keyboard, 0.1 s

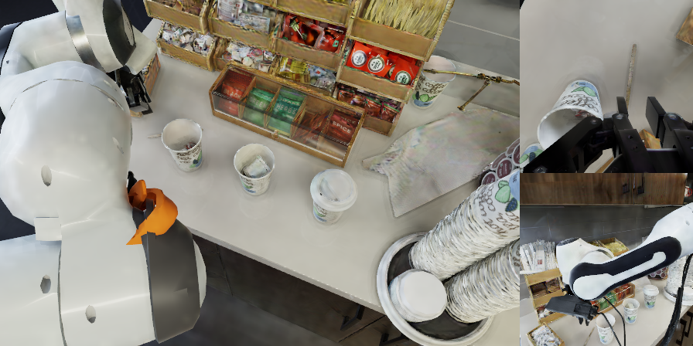R -249 695 537, 9 100 2, -21 0 98, 25. Camera 848, 0 88 47, 100 0 0

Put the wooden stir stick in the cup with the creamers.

> a3 f1 w1
